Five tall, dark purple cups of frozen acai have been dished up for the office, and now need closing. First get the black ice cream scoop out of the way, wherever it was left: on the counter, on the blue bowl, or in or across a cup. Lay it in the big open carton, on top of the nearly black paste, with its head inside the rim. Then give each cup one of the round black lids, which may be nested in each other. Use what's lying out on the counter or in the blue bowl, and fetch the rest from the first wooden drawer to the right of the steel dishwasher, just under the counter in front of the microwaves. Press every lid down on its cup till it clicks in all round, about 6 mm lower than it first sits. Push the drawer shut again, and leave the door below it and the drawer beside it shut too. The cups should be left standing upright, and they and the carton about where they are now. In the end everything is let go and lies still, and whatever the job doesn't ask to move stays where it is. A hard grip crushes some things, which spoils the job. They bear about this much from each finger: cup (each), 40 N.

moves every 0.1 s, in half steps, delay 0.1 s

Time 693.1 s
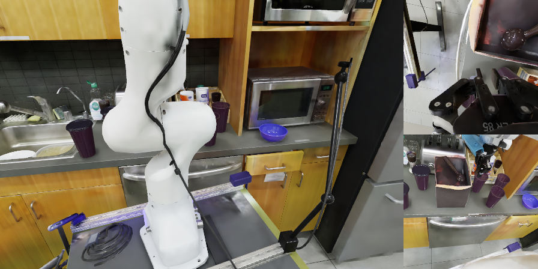C528 R466572475501600492466508594024e478476365

R576518502
R586522506
R570520507498498500500
R570524509498498500505
R572528509498498500505
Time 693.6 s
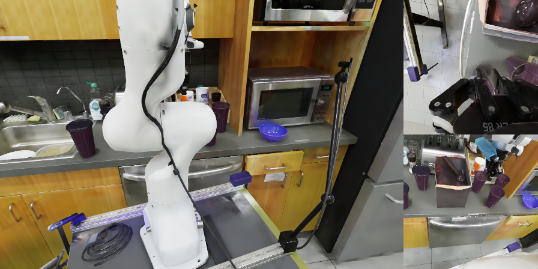C528 R480575475501600491468509594024e480476366

R582534508498500500500
R568528507
R572530505
R574532504500498500500
R584536502
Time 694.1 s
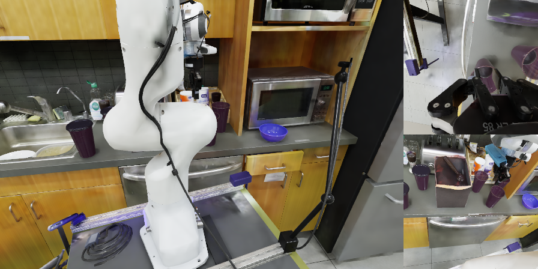C528 R493580476501600490470510595029e481476369

R568530501
R570534499498498500500
R572536499500500500500
R580542498
R566534497
